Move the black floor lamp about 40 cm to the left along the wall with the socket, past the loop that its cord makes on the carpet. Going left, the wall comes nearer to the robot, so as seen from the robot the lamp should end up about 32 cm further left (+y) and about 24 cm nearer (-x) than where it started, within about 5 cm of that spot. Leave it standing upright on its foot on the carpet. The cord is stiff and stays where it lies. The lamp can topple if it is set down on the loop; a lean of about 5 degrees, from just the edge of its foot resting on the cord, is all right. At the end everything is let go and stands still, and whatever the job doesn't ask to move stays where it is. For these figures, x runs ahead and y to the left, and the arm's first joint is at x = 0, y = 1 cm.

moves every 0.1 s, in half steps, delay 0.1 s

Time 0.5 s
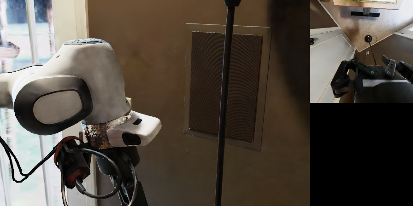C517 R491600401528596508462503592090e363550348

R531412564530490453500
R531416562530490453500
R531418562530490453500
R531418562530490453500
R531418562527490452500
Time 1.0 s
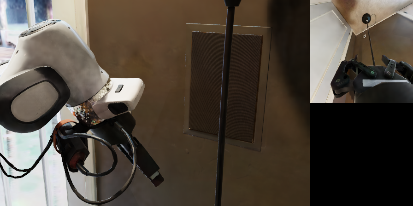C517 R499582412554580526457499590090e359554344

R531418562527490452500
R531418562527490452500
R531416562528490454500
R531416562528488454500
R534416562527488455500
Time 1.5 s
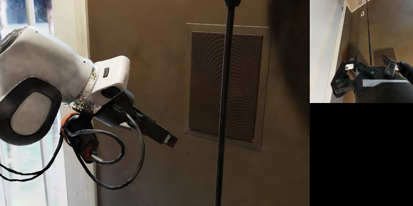C517 R506566423573554541452498588090e360554342

R538418564525488454500
R541418565525490454500
R543420565524490455500
R545420567524490455500
R546418568524490455500
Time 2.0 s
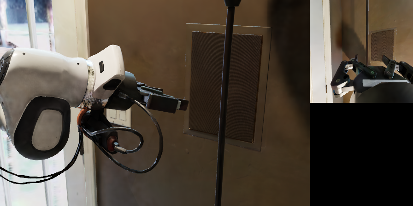C517 R512549434582522552447498585090e368549343

R541428559521490462500
R540436550516492468500
R532452533510494480500
R524466519505496486500
R516474511501498492500
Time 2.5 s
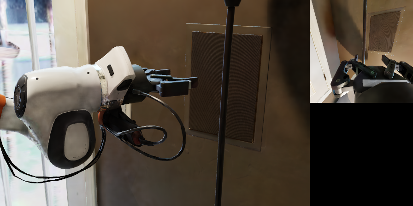C517 R517541442582502557443499582090e379542347

R509478506500498493500
R505480504
R504482505
R504488505
R504494505
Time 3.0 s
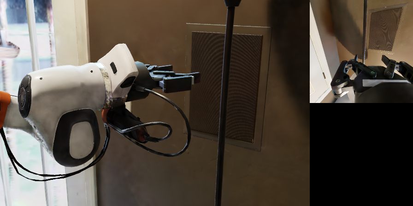C517 R518539442582500557443500582090e382541347

R504498502
hold
hold
hold
hold
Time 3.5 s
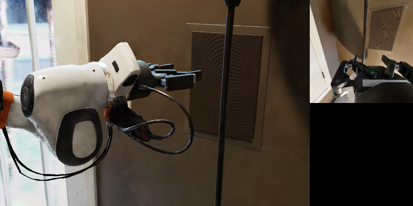C517 R519539443582499558442501582090e384540348

hold
R526500511
R554500522
R559500526
R574500535501502502494
R581500542501500502494
R570496537
R567496537502500499495
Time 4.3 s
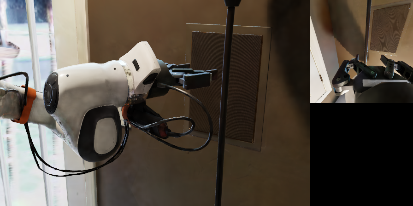C517 R530539448582500558442501582084e393537353

R558494534503500500494
R550494533
R544494529
R537494523
R530494520503500500494
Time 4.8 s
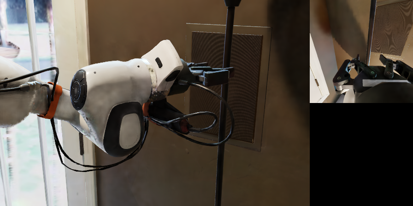C517 R538540452582500558442502582079e402535358

R525494516504500502494
R521494514
R520494513
R520496513
R516496511
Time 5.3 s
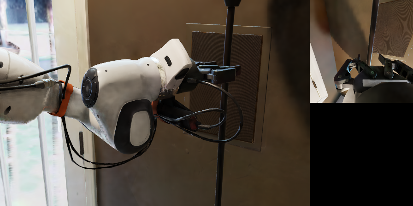C517 R543539455582500558442502582072e407535361

R510496507504500502460
R508496504504500502460
R504496502506500501460
R503496500507500502460
R502496499505500504460
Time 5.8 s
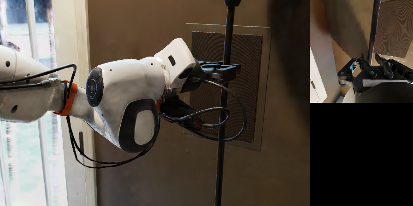C517 R544539456582500558442502582039e408535363

R500496500504500502462
R500498500504500502472
R500500500501500502483
R497500502501500502483
R498500504501500502483
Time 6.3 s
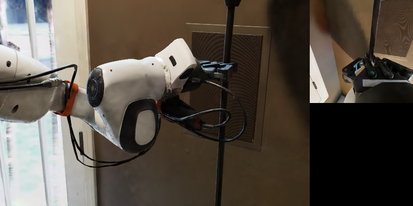C517 R544539456582500557443501582018e408535363

R498500504
R498500501
R498500501
R498500501
hold
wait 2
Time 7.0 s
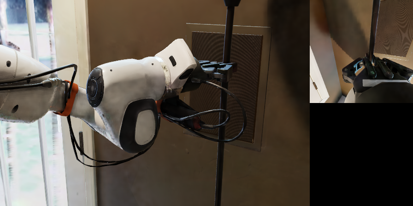C517 R544539456582500558442500582018e408535363

hold
hold
hold
R502484499
R500466500
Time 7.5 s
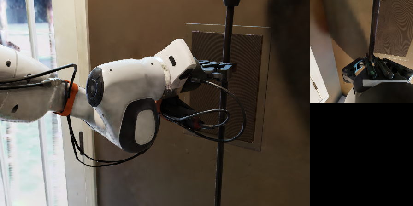C517 R544539456582500558442500582018e408535363

R500466500
R498466497
R496466495
R497466492
R497466492
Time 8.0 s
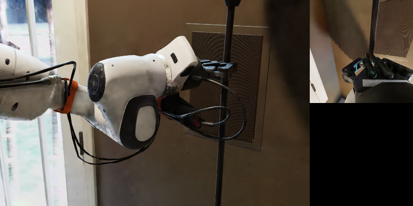C517 R545539457582502558442500582018e408535363

R497466492
R497466492
R496466491
R496466491504500495490
R495466494502500493490
R495466494502500493490
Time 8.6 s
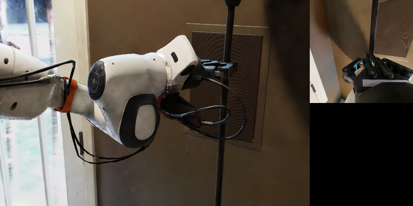C517 R545539457582503558442500582018e408535363

R495466494502500493490
R495466494502500493490
R496468495502500493490
R499476496502500493490
R500486500
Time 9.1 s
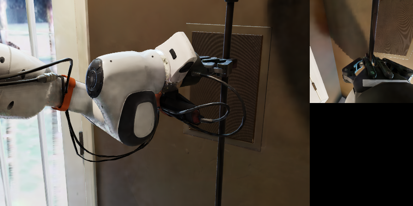C517 R544535456582501557443499582018e407535362

R502494503
R502500506
R502504506
R501504504
R502504503
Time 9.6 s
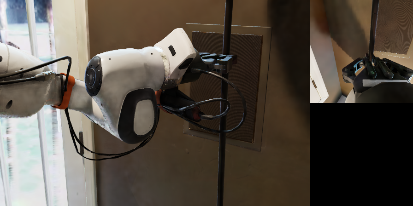C517 R544534456582500557443500582018e407535362

R502504503
R502504503
hold
hold
hold
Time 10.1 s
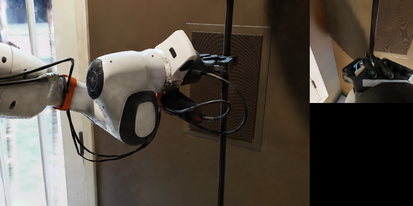C517 R544535456582500558442501582018e408535362

hold
hold
hold
hold
hold
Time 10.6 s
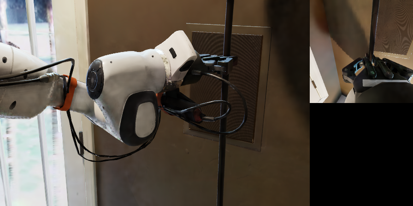C517 R544535456582499558442501582018e408535362

hold
R493490500
R490482503
R479470506501498502490
R469460508500496503490
R457454512500494503490
R448454514499492506490
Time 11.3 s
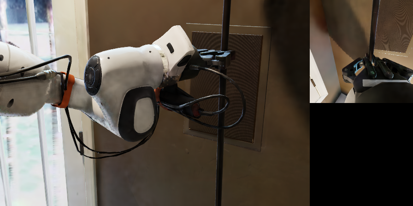C517 R542530458581497559441501581018e406535361

R436460518499492506490
R430468523498490507490
R420482527498488507490
R414494529496488508490
R406506531496488508490
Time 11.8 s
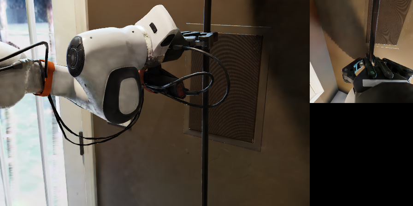C517 R530521462577496564436501577018e400535357

R401518531496486508490
R421524521496490508490
R423528520496490508490
R420530523496490508490
R424528522495490506490
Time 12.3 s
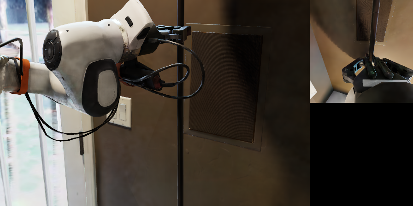C517 R515519469571496570430500571018e395537353

R419528528493490508490
R417526529493490508490
R426526525495490506490
R424526529495490506490
R426526531495490506490
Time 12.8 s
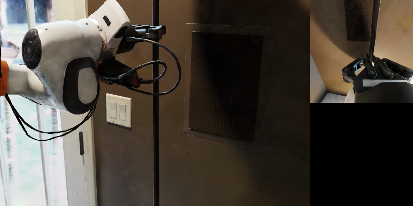C517 R500519476565496576424501565018e390538350

R434528529495492506490
R434526535495492506490
R433526537495490506490
R442526533495492506490
R443526537495492506490
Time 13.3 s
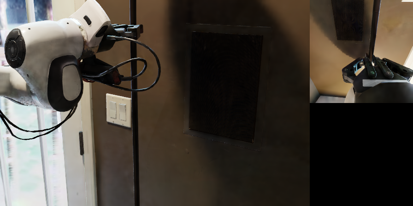C517 R486519485558496581419501558018e388539349

R441526541495492506490
R450526537495494506490
R449524543495492506490
R450520547495492506490
R467518537495496506490
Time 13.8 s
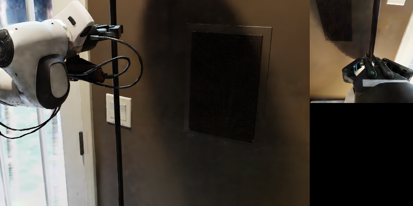C517 R474521493552497585415501552018e386539350

R469514543495496506490
R471512549495494506490
R472510553496494505490
R476510555496494505490
R482512553496496505490
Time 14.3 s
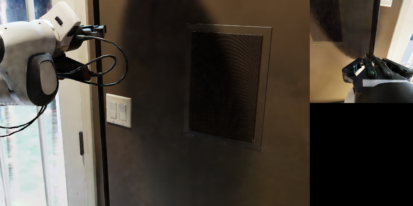C517 R460521502545497589411501545018e386539352

R490510550496498505490
R499516543496500505490
R508520534496500505490
R518532527
R523542520
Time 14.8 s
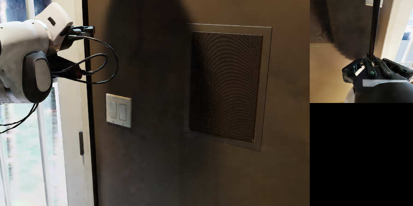C517 R453523509541499591409500541018e386538355

R528554514
R532564506
R536556498498506501490
R537558493498508501490
R537554490498508501490
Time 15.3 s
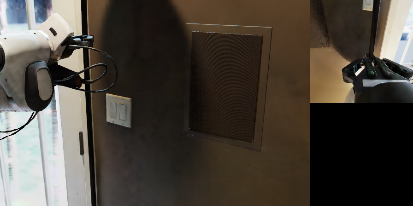C517 R452531512539499592408500539018e387538358

R534546489500508500490
R533544488498508501490
R535540486498508501490
R535536486498508501490
R534534485500508500490
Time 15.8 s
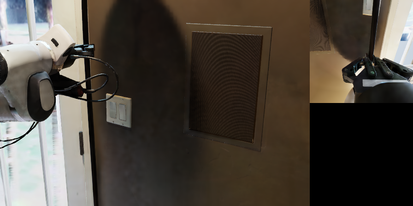C517 R452536513539500592408501539018e387537359

R532532486501508502490
R532532486501508502490
R533530488501508502490
R535526486498508501490
R535526486498508501490
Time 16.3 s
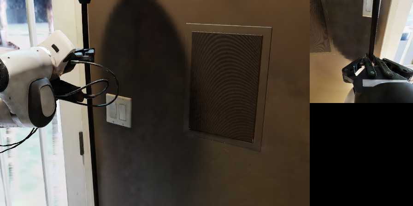C517 R452538513539498592408500539018e387537360

R535526486497508502490
R535526486497508502490
R535526486497508502490
R535526486497508502490
R529526488497508502490
R518526491496506501490
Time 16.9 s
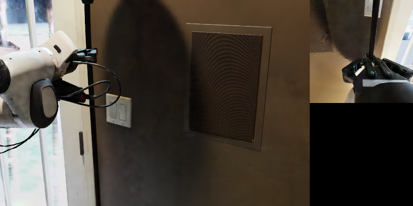C517 R455538511541498591409500541018e387537361

R506526495
R499526498
R497526500
R499526498
R500526497
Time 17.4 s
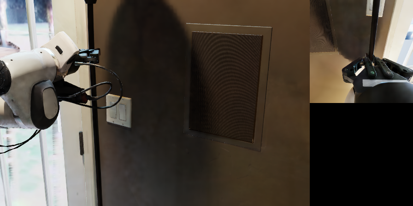C517 R456538511542497591409500542018e387537362

R502526499
R502526499494500502490
R503526500494500502490
R503526500494500502490
R503526500494500502490
R504526502494500502490
R508526517494500502490
R513526530494500502490
R511526532494500502532
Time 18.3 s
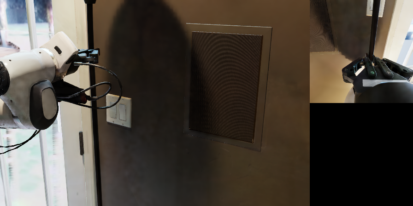C517 R456538511543497590410500543018e386538362

R508526531494498502532
R503524528495498504532
R501506522501498504522
R502490516502498503513
R501484514
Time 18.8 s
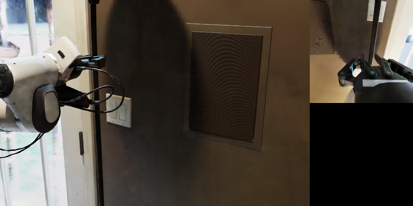C517 R457544513543501590410502543049e387537364

R501482514
R500484513
R501488512
R499492508
R499498506
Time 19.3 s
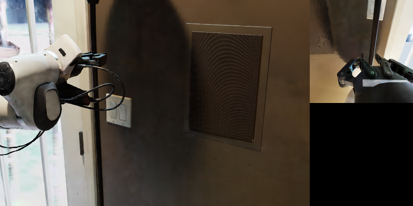C517 R457542514543500590410501543050e388537364

hold
hold
R488500474501500502540
R477500452500500500540
R467498430500500500538
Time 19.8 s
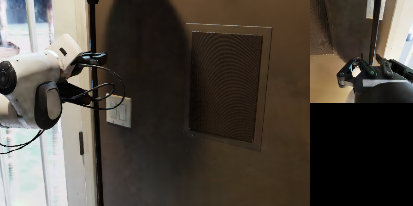C517 R457541514542500591409500542063e388537363

R462502416500500500528
R464504412498502501518
R469508421498502501509
R475510429
R480512440
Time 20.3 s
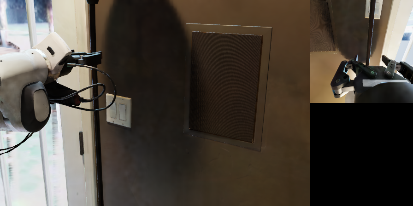C517 R452539505542498591409500542091e384539355

R483512448
R485510454
R488510457
R487510460
R487510460
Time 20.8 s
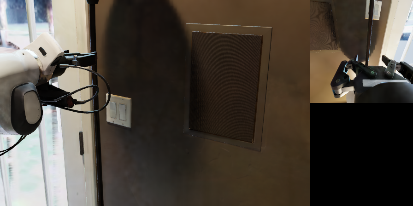C517 R450538500543498590410500543091e380541349

R488510464
R490512470
R494512475
R496514478
R496514481
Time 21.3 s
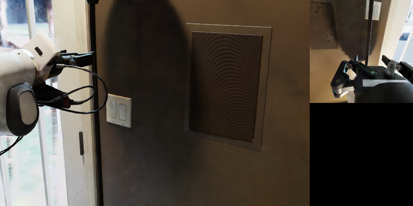C517 R449538498543499590410500543091e379542346

R496514481
R494510482
R495506486
R497502492
hold
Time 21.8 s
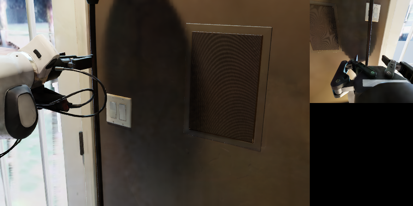C517 R448540495543500591409500543091e378543344

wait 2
R502500503
R502500503
R501500504
R501500504
R501500504
R501500504
R501500504
R501500504
hold
R500496503
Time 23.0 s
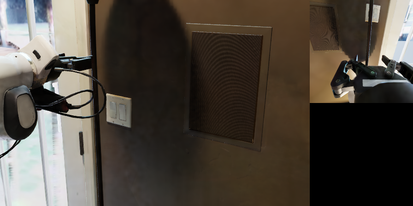C517 R448540495543500590410500543091e378543344

R500496503
R500494503
R500496503
R500496503
R500496503
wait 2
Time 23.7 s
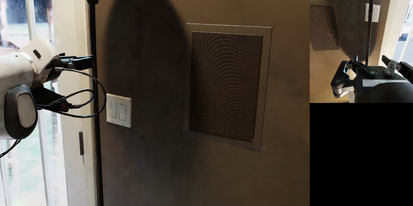C517 R448540495543500591409500543091e378543344

done
